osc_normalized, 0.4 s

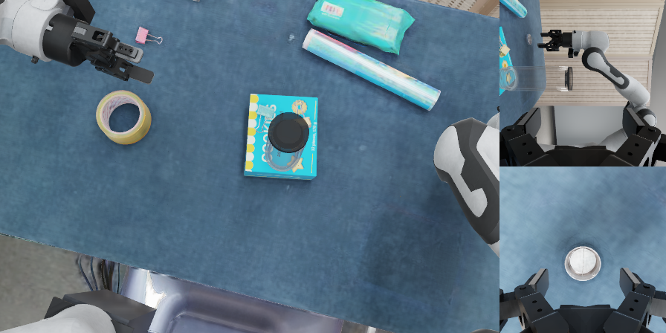R 600 -331 71, 0 0 -100, -67 74 0, 75. L 479 267 279, 1 -100 0, 0 0 100, 85. Camera 243 -6 1086, 18 7 -98, 36 -93 0

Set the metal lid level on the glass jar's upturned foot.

[0.001, -0.001, -0.016, 0.000, 0.000, 0.000, -0.76, 0.000, 0.000, 0.000, 0.000, 0.000, 0.000, -0.99]
